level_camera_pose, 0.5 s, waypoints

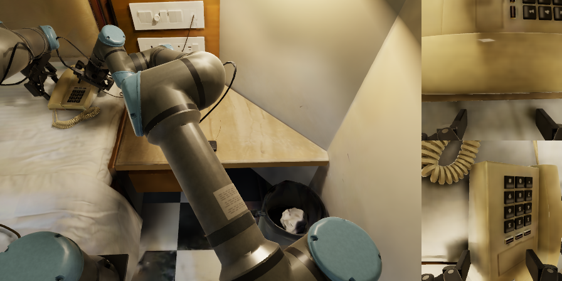R -496 662 851, -60 78 18, -79 -61 2, 73. L -650 691 852, 26 96 5, -9 8 -99, 87. Camera 762, -1 76 64, 100 2 0
R376666463440578518421439502073 L338673463526596505491508401087

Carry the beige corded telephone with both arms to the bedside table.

R376666463441579518420440502055 L340673463526597505491508401087
